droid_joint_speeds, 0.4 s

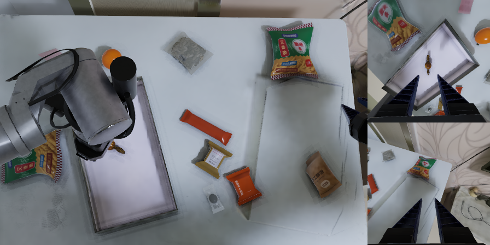R joints -70 -93 83 -112 -68 21 -60, 475 -292 95, 64 30 -71, 41 -91 0, 35. L joints -81 59 -68 -98 83 88 -32, 400 192 80, 6 12 -99, 89 -46 0, 50. Camera 189 38 913, 28 0 -96, 2 -100 0

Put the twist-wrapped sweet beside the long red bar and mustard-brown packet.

[0.00, 0.00, 0.00, 0.00, 0.00, 0.00, 0.00, 0.65, 0.15, -0.05, -0.09, 0.07, -0.14, -0.17, 0.11, 0.51]
